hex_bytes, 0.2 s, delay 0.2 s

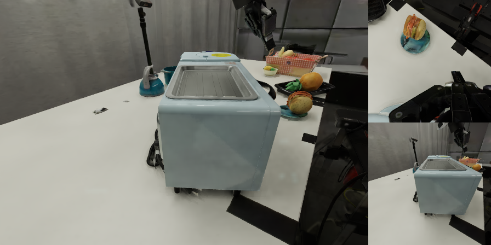R 217 67 500, 54 84 -2, 5 -5 -100, 0. Camera 317, -1 51 86, 100 3 0

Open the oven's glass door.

73BA1D7D87FE8D887BFFE
